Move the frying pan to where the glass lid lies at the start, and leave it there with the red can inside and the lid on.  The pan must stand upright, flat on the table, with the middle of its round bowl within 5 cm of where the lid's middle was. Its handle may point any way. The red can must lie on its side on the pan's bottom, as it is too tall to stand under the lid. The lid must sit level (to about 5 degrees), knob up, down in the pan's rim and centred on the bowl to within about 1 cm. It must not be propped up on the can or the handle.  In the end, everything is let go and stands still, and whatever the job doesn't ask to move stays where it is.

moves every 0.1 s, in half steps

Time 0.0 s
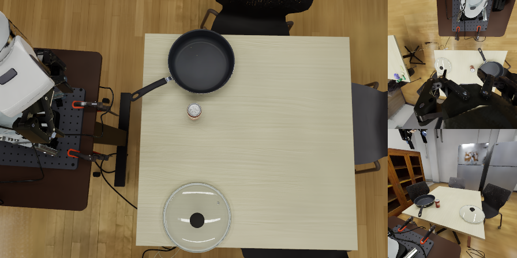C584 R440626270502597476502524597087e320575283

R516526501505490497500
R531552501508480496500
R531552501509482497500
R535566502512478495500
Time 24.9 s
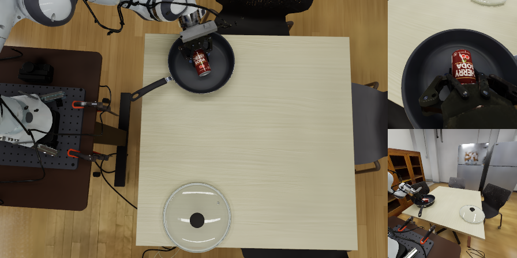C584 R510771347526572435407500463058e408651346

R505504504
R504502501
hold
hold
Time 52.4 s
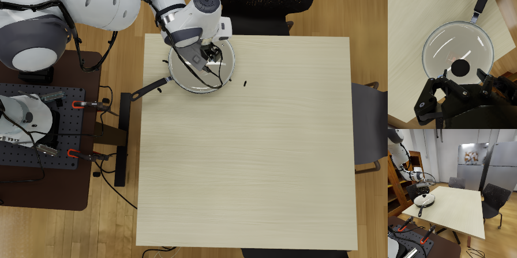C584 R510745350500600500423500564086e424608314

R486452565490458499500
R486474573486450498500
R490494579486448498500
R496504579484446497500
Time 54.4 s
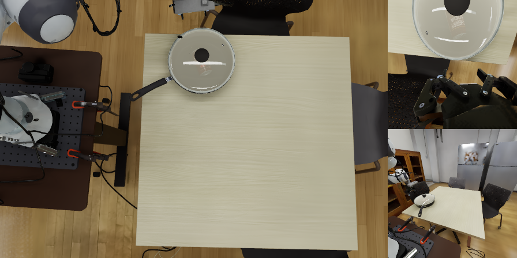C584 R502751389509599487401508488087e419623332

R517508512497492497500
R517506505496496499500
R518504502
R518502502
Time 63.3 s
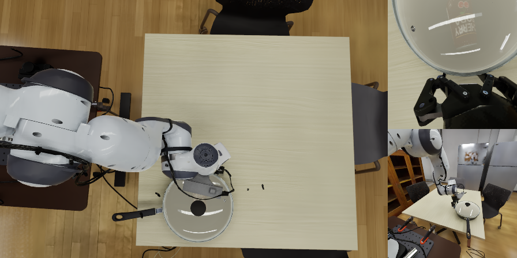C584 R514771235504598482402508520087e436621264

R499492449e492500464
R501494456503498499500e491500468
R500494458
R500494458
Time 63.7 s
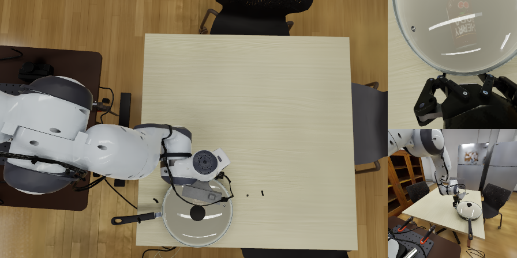C584 R514770231505598483403508521087e435622261

R500496460500498500500
R499496462
R499498462
R498498466
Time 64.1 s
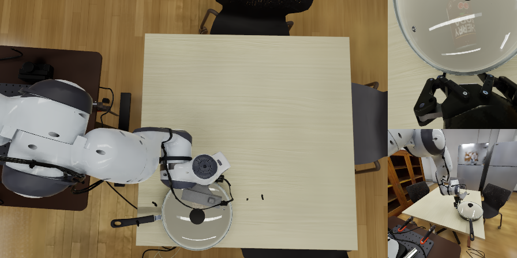C584 R513770228505598483403508521087e435622259

R499500470
R500500475
R500500479
R500500479
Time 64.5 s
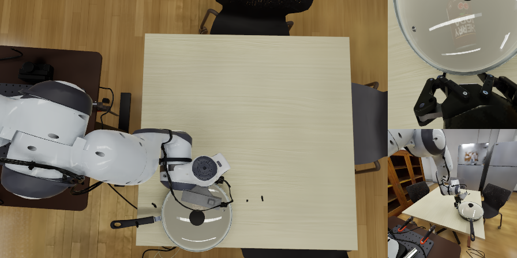C584 R513770227505598483403508521087e435622258

R500500479
R500500481
R502500486
R502502492
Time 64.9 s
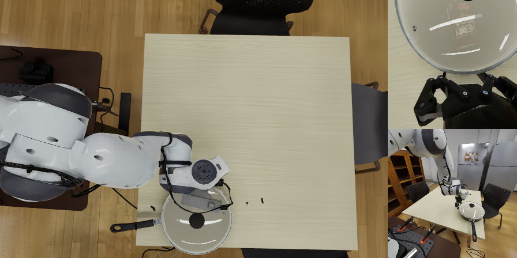C584 R513769224505598483402508520087e434622257

hold
R503504505
R502504507
R502502507
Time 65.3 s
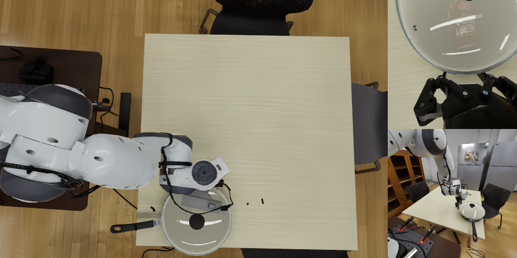C584 R513769224505598483402508520087e434622257

R502502507
R500502506
R500502506
R500502506
R500500506
R500500506
R501500504
hold
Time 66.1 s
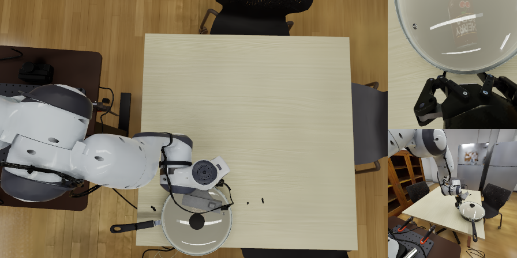C584 R513770224505598483402508519087e434622257

hold
hold
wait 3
R502500520
R506498540
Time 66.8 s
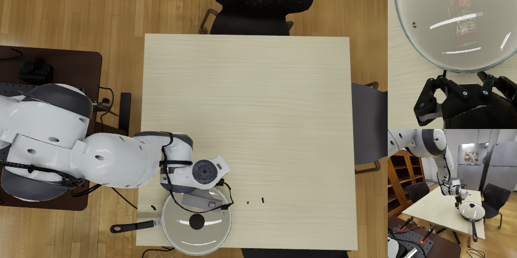C584 R514770225505598483402508520087e435622258

R509474547
R507450546
R502406528
R492368512
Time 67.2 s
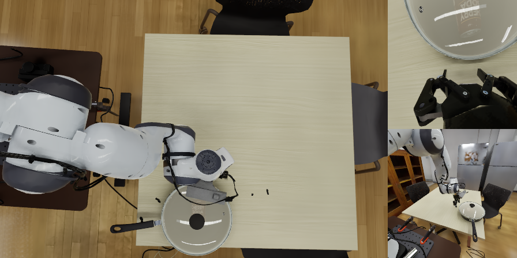C584 R518765232506598483402510519087e434619261

R480342502
R470330501
R465352506
R461380511
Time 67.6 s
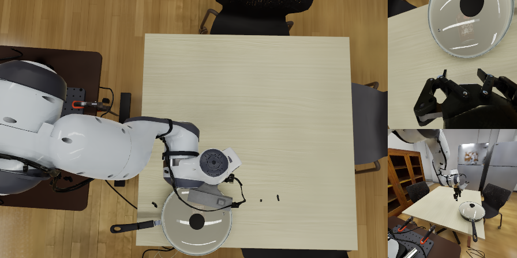C584 R519744230506598481403510521087e429606263

R463426511
R463460510
R468482509
R473492506
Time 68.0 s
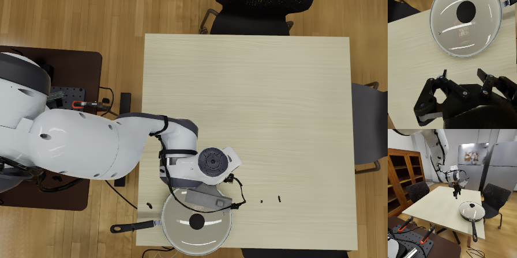C584 R518738231506598482403509521087e426601263

R477490506
R480488504
R482486503
R487488500
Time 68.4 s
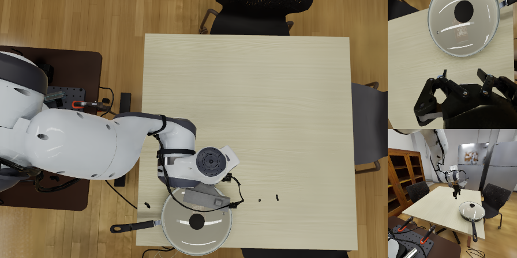C584 R516738232505598482402508520087e425600263

R492490500
R496496499
hold
hold
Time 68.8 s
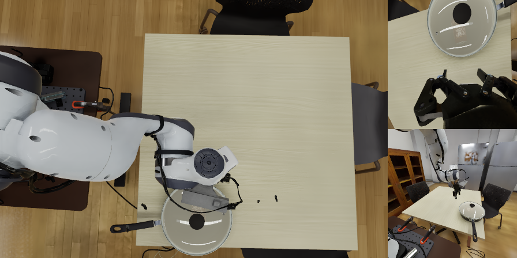C584 R514737232505598483402508520087e424598263

R502504501
R503504499
R503504499
R503504499
R503504499
R503504499
R503504499
R503504499
R503504499
R504504499
R504504499
R504502499
R505500497
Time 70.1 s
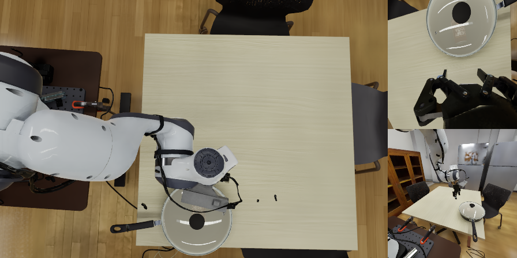C584 R514737232504598483402508520087e424598263

R505500497
R505500497
R505500497
R505500497
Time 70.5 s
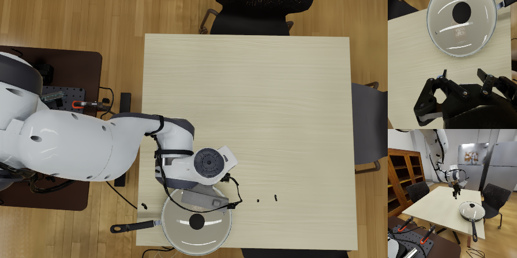C584 R514737232505598483402508520087e424598263

done
